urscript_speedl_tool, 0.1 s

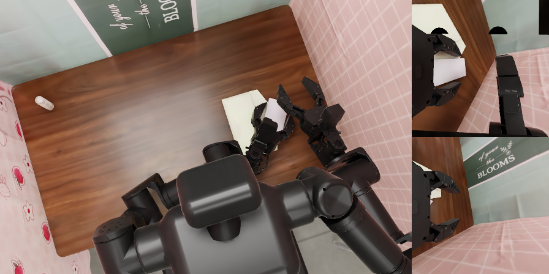R 263 1219 347, -39 34 86, 92 22 33, 81. L 240 1338 286, 37 55 75, 90 0 -44, 83. Camera 1353, 0 99 15, 100 0 0

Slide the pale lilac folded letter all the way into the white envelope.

speedl(in_tool([0.000, 0.000, 0.000, 0.00, 0.00, 0.00]), a=5) # right
rq_move(64) # right
speedl(in_tool([0.061, -0.020, -0.051, 0.00, -0.04, 0.02]), a=5) # left
rq_move(67) # left
